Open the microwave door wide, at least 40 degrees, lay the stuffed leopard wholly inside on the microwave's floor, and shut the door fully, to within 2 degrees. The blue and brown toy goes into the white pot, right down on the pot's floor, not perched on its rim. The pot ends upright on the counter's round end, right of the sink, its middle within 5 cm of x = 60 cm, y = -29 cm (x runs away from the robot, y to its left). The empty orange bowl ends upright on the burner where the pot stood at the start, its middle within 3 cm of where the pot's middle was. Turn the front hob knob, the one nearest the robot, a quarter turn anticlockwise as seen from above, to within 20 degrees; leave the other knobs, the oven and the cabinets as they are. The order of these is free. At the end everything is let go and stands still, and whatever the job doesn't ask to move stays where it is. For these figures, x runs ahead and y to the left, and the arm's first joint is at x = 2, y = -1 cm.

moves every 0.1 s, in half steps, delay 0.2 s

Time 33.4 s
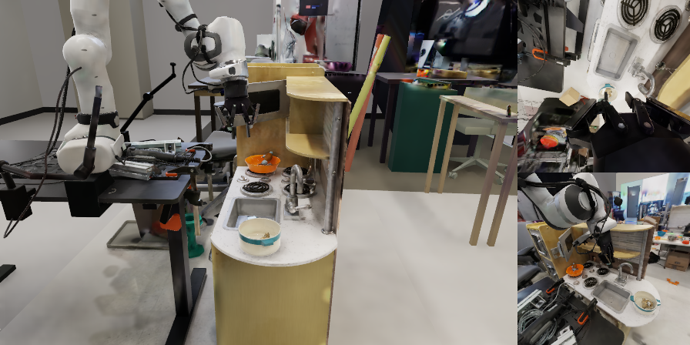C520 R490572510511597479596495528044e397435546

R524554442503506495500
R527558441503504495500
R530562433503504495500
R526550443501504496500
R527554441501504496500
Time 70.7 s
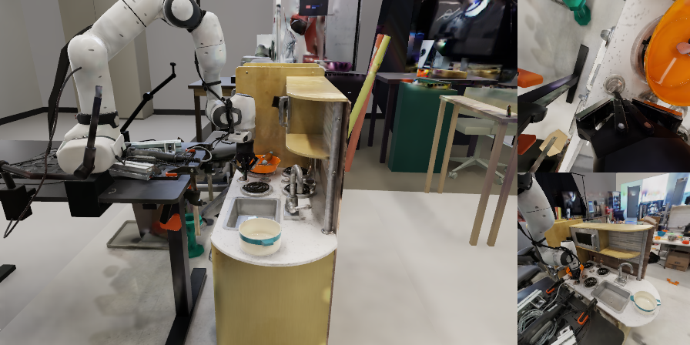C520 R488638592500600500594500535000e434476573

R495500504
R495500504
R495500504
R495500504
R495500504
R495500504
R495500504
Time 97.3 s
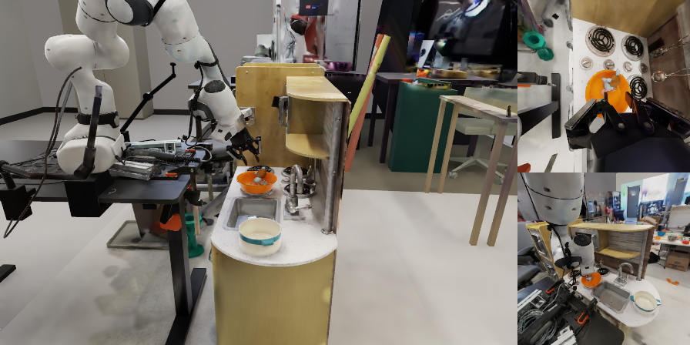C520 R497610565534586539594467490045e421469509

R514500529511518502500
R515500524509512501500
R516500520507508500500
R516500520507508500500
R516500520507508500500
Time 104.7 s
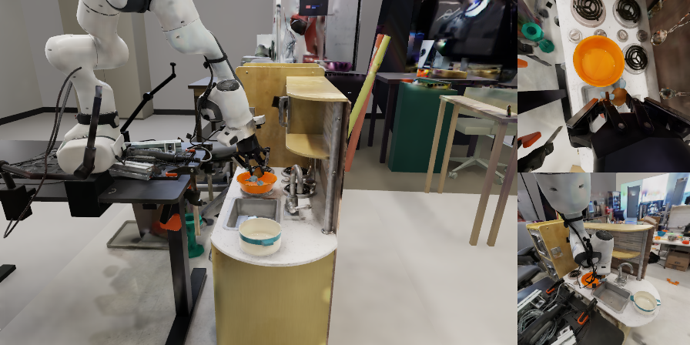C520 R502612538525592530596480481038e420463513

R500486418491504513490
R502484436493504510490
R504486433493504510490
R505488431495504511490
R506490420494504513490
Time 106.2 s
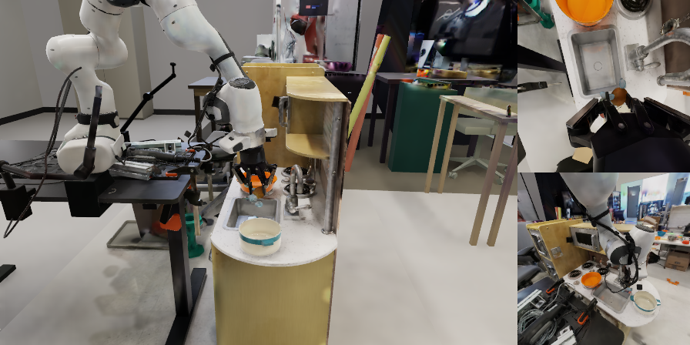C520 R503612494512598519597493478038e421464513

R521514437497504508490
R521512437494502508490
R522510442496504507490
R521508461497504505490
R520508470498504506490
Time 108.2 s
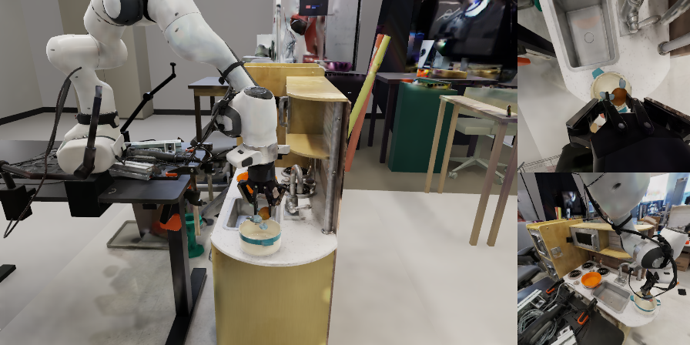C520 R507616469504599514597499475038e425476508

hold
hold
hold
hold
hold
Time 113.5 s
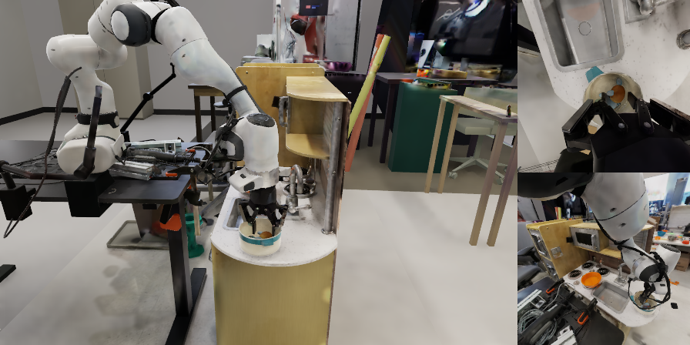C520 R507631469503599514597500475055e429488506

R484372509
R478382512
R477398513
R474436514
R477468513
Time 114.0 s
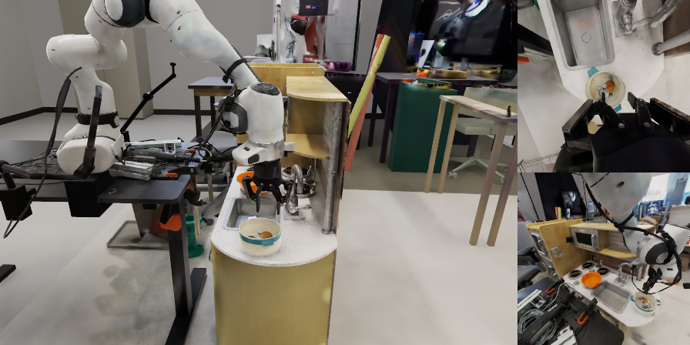C520 R510611468504599514597499477055e426477508

R478492512
R481502511
R484502509
R488500507
R492496504
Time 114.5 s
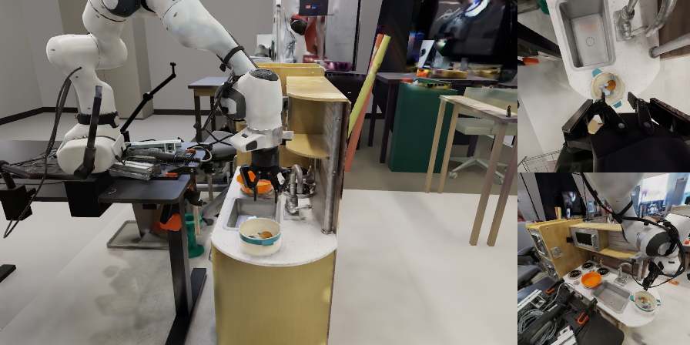C520 R508605469503599514597500477055e423471509

R496494502
R502494501
R504498501
hold
R503504499
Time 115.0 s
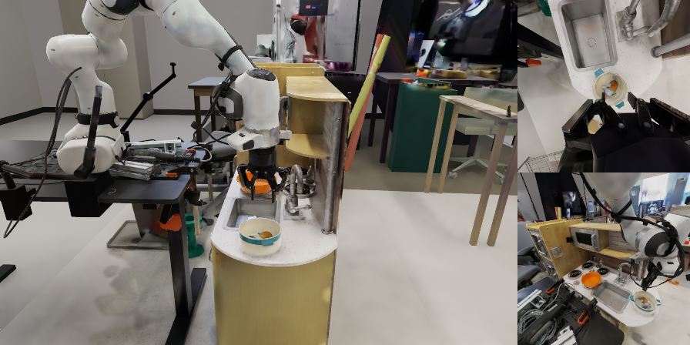C520 R506605469503599514597501475055e423470510

R501504498
hold
hold
hold
hold
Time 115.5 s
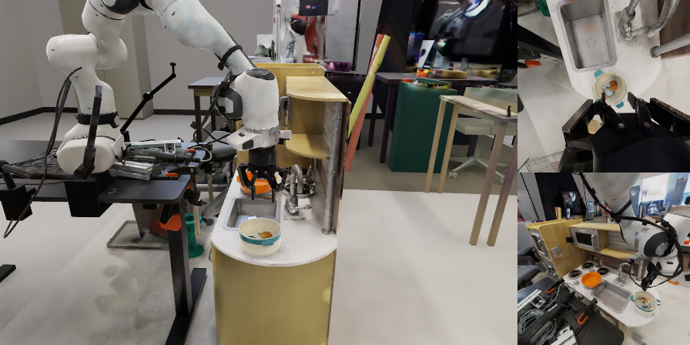C520 R507605469503599514597500475055e422470510

hold
hold
hold
hold
hold
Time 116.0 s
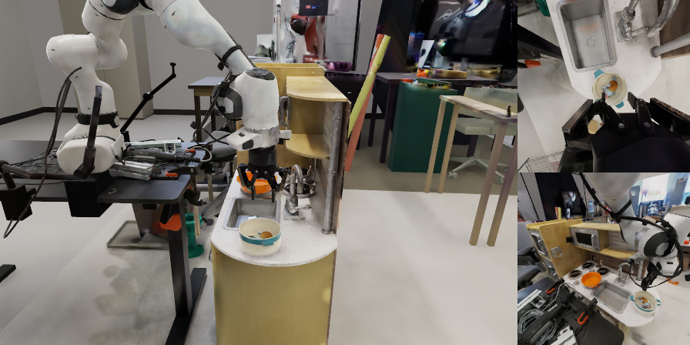C520 R507605469503599514597500475055e422470510

hold
hold
hold
hold
hold
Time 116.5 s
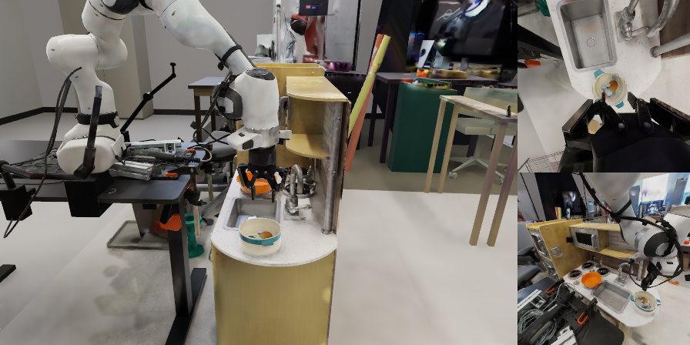C520 R507605469503599514597500475055e422470510

done
